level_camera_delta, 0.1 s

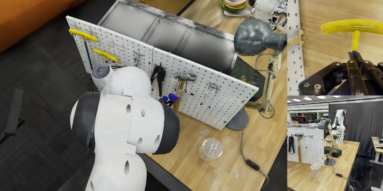R -130 985 500, 7 99 13, -42 14 -90, 7. Camera 1057, 1 88 48, 100 -1 0

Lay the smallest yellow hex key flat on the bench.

R496528505499502502493
